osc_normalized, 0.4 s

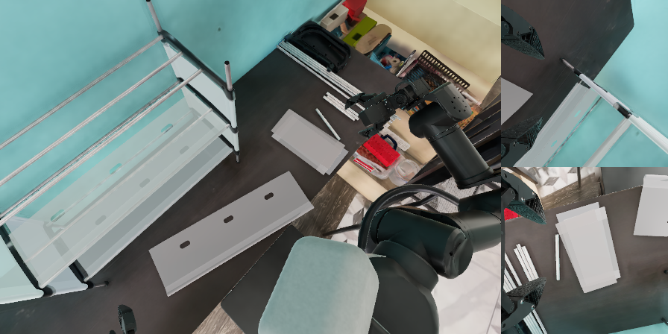R 271 -584 170, 34 6 -94, 92 -24 32, 92. L 376 383 184, 87 -7 -48, 23 -80 55, 92. Camera 206 16 996, 24 -25 -94, -72 -69 0

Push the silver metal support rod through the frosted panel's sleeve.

[-0.012, -0.123, -0.030, -0.219, 0.088, 0.217, -1.00, 0.002, -0.084, -0.006, -0.151, 0.014, 0.162, -1.00]
